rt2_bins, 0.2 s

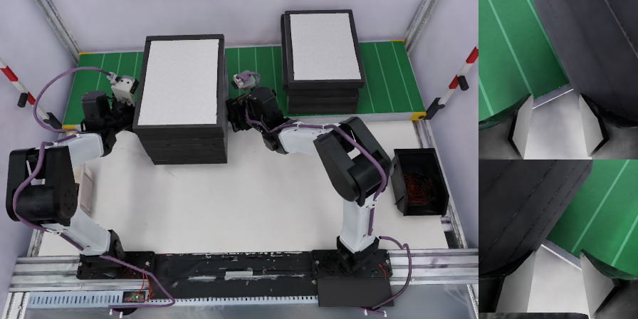R 427 -16 96, 74 52 -43, 55 -83 -6, 53. L 423 257 97, 79 -41 -46, -41 -91 11, 53. Camera -177 -51 953, 46 3 -89, 0 -100 -4

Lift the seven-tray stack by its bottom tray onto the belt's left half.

0 159 148 128 128 130 126 89 163 143 127 128 130 128 89
